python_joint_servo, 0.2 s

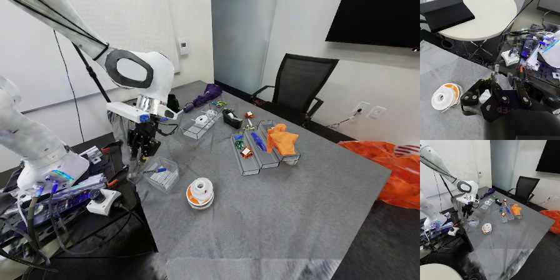R joints 1 6 -26 -141 -28 114 -32, 269 -242 173, -59 -23 -77, -39 92 2, 44. Camera 314 -653 535, 39 62 -67, 82 -58 -6
arm.servo_j([0.017, 0.098, -0.453, -2.457, -0.483, 1.992, -0.556])
arm.gripper.move(0.044)

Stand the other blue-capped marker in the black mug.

arm.servo_j([0.018, 0.116, -0.458, -2.438, -0.502, 1.992, -0.535])
